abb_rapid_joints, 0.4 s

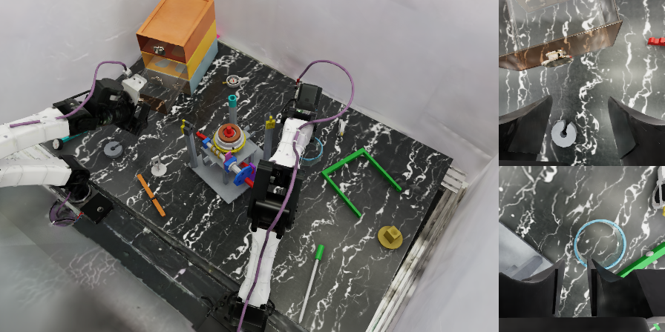R joints 21 125 105 -34 -7 -9, 501 -106 106, 52 31 -80, 53 -85 1, 31. L joints -8 48 29 -21 -13 -3, 257 307 120, 77 12 -63, 6 -99 -11, 74. Camera -167 -423 1105, 42 31 -85, 60 -80 1
T_ROB_R: MoveAbsJ [20.8,124.5,105.0,-33.9,-7.1,-9.3], vmax, fine, tool0;
T_ROB_R: g_MoveTo 30.7;
T_ROB_L: MoveAbsJ [-7.8,48.1,28.9,-21.2,-13.0,-3.1], vmax, fine, tool0;
T_ROB_L: g_MoveTo 73.9;

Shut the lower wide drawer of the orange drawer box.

T_ROB_R: MoveAbsJ [21.0,125.7,106.1,-35.0,-7.1,-9.0], vmax, fine, tool0;
T_ROB_R: g_MoveTo 29.0;
T_ROB_L: MoveAbsJ [-2.8,51.1,22.9,-2.0,-16.5,-9.9], vmax, fine, tool0;
T_ROB_L: g_MoveTo 74.1;
